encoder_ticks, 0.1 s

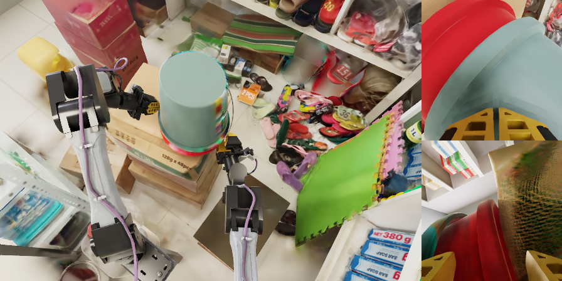R joints 33 207 128 80 -15 114, 476 202 -214, 67 74 2, -29 29 -91, 51. L joints 52 155 103 -39 54 -26, 384 441 -86, 64 -49 -59, 69 4 72, 0. Camera 89 -9 702, 34 25 -91, 59 -81 0
2421,4398,3502,2957,1882,3349,51,2643,3808,3221,1610,2662,1747,0

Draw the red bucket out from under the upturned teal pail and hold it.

2421,4398,3502,2957,1882,3349,50,2646,3809,3225,1604,2664,1751,0
